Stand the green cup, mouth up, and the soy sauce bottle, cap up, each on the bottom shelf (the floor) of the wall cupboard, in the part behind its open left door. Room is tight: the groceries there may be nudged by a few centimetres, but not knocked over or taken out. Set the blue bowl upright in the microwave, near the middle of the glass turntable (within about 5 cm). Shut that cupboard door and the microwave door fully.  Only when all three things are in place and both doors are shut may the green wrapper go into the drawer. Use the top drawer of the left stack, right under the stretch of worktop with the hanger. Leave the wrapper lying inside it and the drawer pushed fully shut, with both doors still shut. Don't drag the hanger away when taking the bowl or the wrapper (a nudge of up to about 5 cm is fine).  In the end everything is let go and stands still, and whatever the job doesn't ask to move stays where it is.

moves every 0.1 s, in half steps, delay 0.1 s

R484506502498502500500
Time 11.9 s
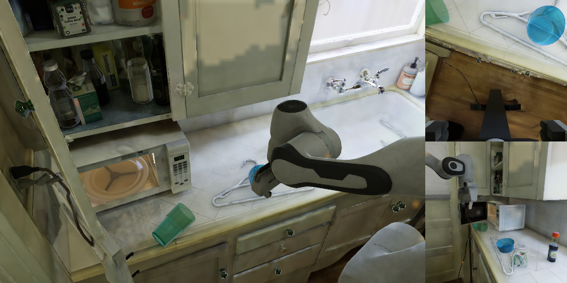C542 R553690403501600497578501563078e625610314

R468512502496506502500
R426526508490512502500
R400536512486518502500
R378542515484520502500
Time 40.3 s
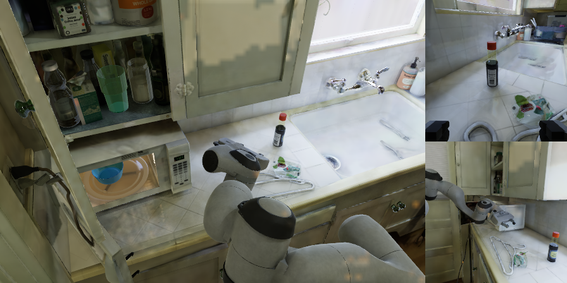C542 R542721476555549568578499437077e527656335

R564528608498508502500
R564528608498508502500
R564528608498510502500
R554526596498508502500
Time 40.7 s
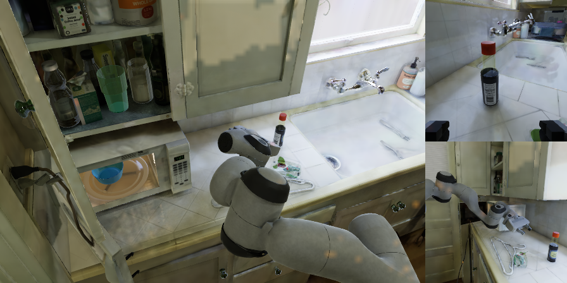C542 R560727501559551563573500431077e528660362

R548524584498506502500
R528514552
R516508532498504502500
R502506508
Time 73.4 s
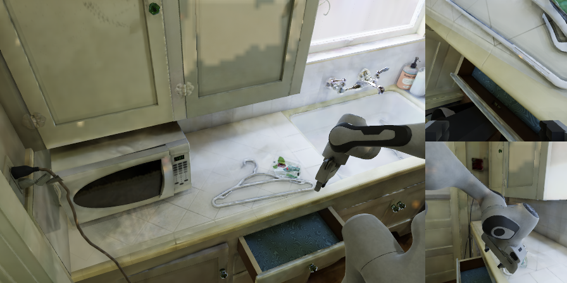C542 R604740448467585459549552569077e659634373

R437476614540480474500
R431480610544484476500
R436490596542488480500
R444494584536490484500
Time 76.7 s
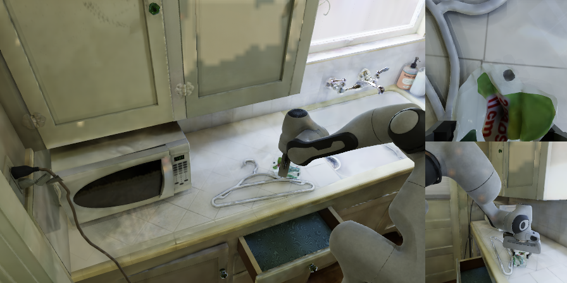C542 R581754483497600500533501594063e640642400

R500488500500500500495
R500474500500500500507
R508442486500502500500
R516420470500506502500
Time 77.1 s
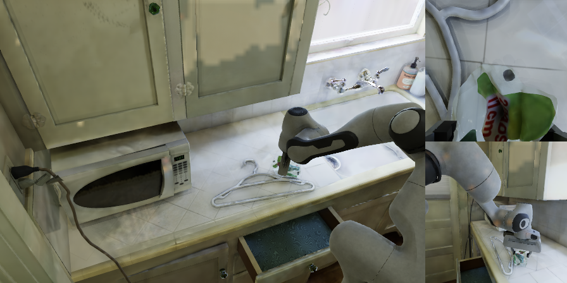C542 R581751484497600500534501594062e640640398

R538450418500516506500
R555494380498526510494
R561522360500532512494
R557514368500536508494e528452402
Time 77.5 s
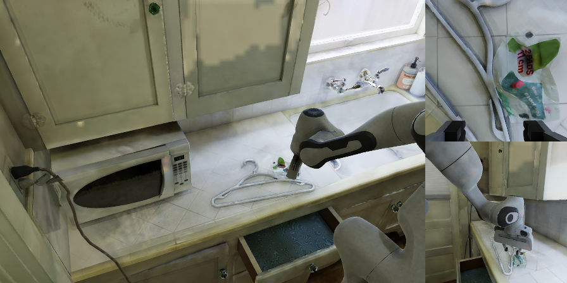C542 R589744466492600499548504588047e644630385

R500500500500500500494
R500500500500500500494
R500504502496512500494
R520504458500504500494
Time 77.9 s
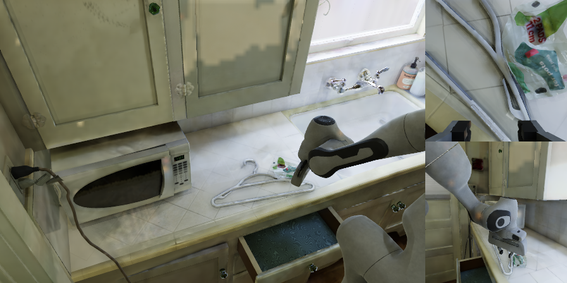C542 R593745459490600499556506583036e648628379

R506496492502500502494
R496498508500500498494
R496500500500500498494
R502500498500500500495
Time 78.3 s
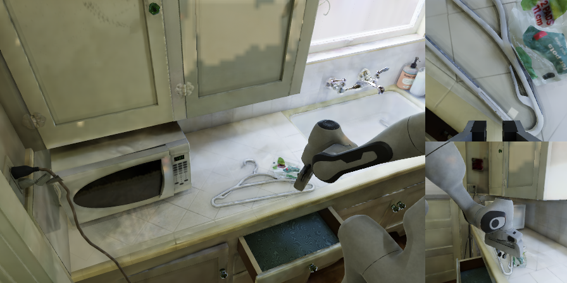C542 R594745456490600500557506582017e648626376

R502500498500500500494
R500500500500500500495
R498500500500500500496
R500498500500500500495
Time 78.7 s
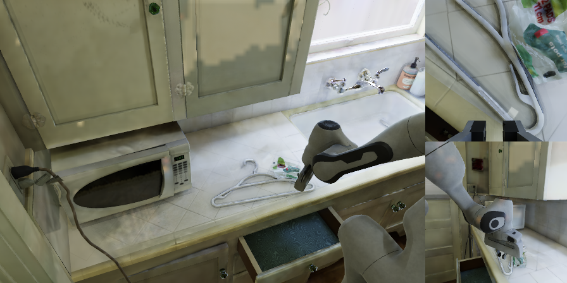C542 R594746456490600500557506582007e648626376

hold
hold
R500500500500500500495
R500500500500500500495
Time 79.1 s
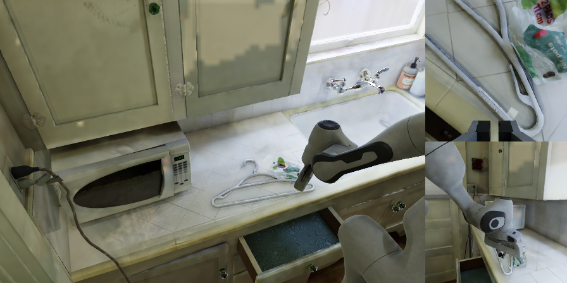C542 R594745456490600500557506582003e648626376

hold
hold
R496490514500498498540
R492478528500496496540
R478458566498488492540
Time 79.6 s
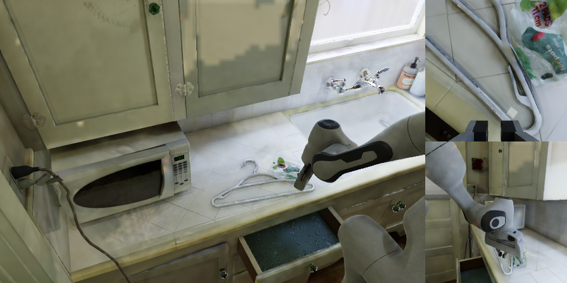C542 R594744458491600500556505583021e647626377

R464448592498482492540
R454458598500478492531
R454476586500476492516
R470496558500482496500
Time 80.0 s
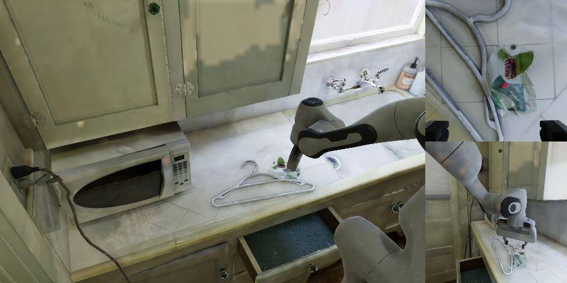C542 R587735473496600500546502589078e643628384

R482500540500490498500
R498504516
R502504504
hold
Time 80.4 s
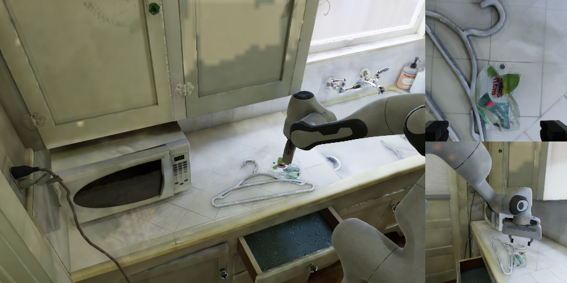C542 R583734482499600500538501593078e640632391

hold
hold
hold
hold
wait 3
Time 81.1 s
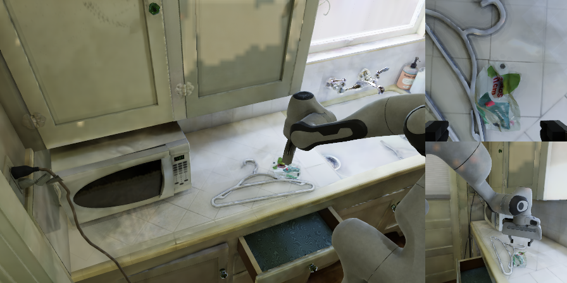C542 R583734482499600500537501593078e640632391

hold
R496514504500496500500
R494526506500494500500
R490546508500492500500
R492556508500490500500
R496556504500494500500
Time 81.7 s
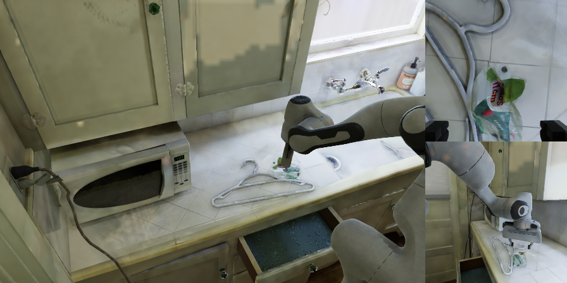C542 R581741482499600499533501595078e640636395

R500550504
R502536500
R498530498
R496524496
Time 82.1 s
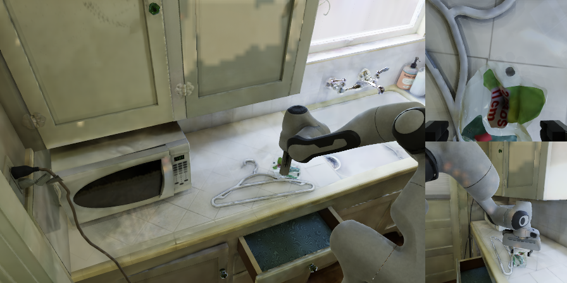C542 R581750483499600499531501595078e641641399

R498522498
R500518498
R500516500
R500510502
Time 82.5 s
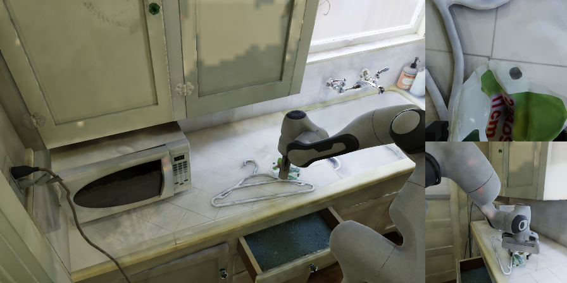C542 R581755482499600499531501595078e640643400

R498506502
hold
hold
hold
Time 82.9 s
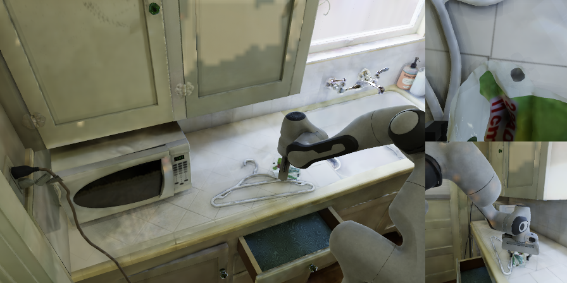C542 R581757482499600499531501595078e640644401

hold
R502498500500500500495
R502498500500500500495
R500498500500500500494
R500500500500500500494
R500500500500500500495
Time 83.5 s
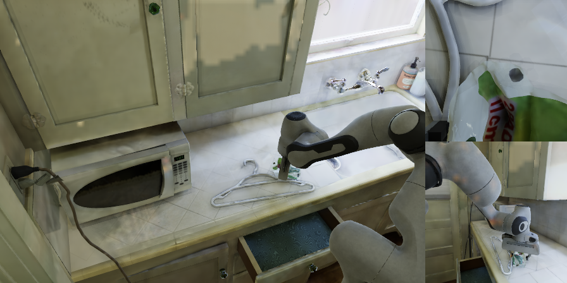C542 R581756482499600499531501595070e640644401

R500500500500500500494
R500500500500500500495
R500500500500500500495
R500500500500500500507
